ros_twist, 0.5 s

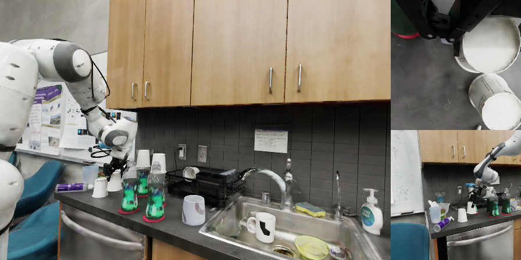R 571 230 231, 13 40 -91, -97 25 -3, 62. Camera -163 -563 499, 91 41 0, 41 -91 4

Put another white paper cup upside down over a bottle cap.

twist: {linear: {x: -0.001, y: -0.001, z: 0.006}, angular: {x: 0.00, y: 0.01, z: 0.00}}
gripper: {position: 0.062}
